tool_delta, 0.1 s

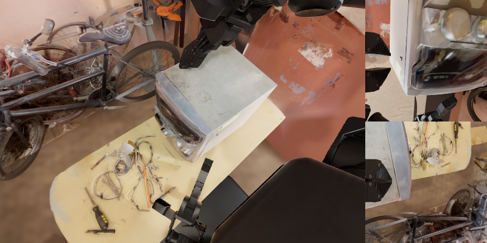R 7 407 370, -55 84 -3, -39 -22 90, 0. L 81 577 117, 40 -18 90, -12 -98 -14, 21. Camera 816, 0 91 42, 100 0 0

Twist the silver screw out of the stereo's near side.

R543491527505495491500 L484503513496498492497
